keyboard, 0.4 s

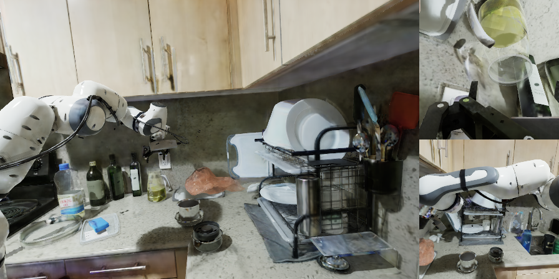R -319 232 1201, -25 87 43, -87 0 -49, 88. Camera 467, -1 11 99, 100 7 0

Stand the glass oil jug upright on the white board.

> a5 f20 w5
